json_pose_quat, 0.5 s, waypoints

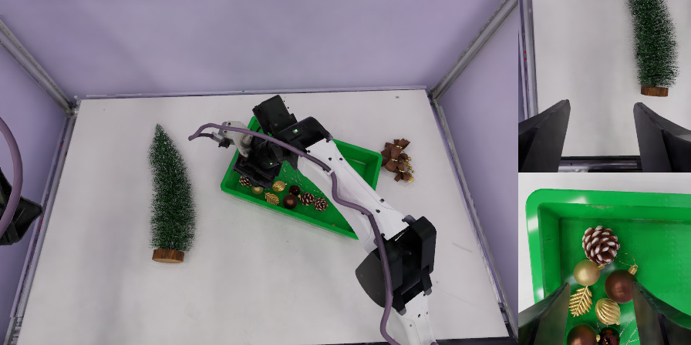R 459 -4 88, 17 51 -84, 94 -35 -2, 55. L 296 349 358, 71 -1 -71, -3 -100 -1, 59. Camera 153 3 758, 41 -2 -91, -4 -100 0
{"right": {"position": [0.459, -0.004, 0.088], "rotation": [0.167, -0.791, -0.545, -0.224], "gripper": 0.055}, "left": {"position": [0.296, 0.349, 0.358], "rotation": [0.002, 0.924, -0.013, 0.382], "gripper": 0.059}}

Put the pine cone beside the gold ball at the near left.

{"right": {"position": [0.464, 0.020, 0.045], "gripper": 0.054}, "left": {"rotation": [0.002, 0.924, -0.013, 0.381], "gripper": 0.058}}
